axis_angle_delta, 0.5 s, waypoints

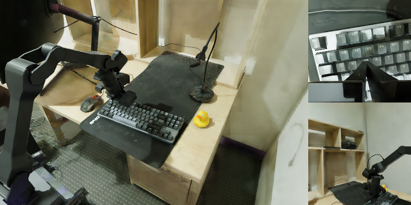R 464 47 60, 28 -1 -96, 0 -100 1, 0. Camera 8 -461 622, 62 45 -64, 58 -81 0

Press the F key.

position: -1.3 -2.3 0.2; rotation: 0.96 -0.26 -0.09 0.2
